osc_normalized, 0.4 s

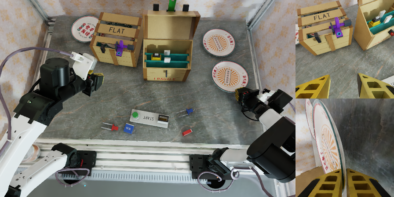R 321 -431 57, 76 25 -60, -57 -18 -80, 5. L 301 178 249, 70 -36 -62, -46 -89 0, 37. Camera 10 -29 844, 32 2 -95, 3 -100 -1

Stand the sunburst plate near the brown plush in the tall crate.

[-0.003, 0.001, -0.007, 0.002, 0.010, 0.001, 1.00, 0.000, 0.000, -0.002, 0.000, 0.000, 0.000, 0.24]
